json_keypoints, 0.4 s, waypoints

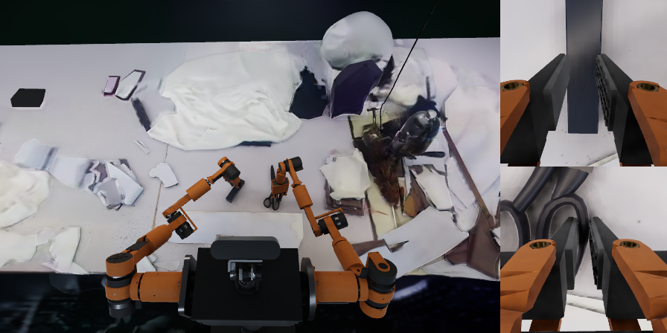R 533 -143 20, -1 -1 -100, 22 -97 1, 9. L 592 91 66, 16 -9 -98, -51 -86 0, 22. Camera -143 -28 1472, 52 2 -85, 0 -100 -2
{"right": {"points": [533.8, -141.9, 140.1, 529.3, -129.1, 20.0, 535.8, -157.6, 20.3]}, "left": {"points": [573.1, 101.3, 184.2, 581.2, 72.8, 66.0, 602.3, 108.6, 66.1]}}

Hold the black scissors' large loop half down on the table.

{"right": {"points": [534.0, -141.5, 137.1, 530.5, -133.3, 17.1, 535.0, -152.8, 17.3]}, "left": {"points": [573.1, 101.2, 183.9, 580.8, 72.3, 65.7, 602.5, 109.2, 65.9]}}
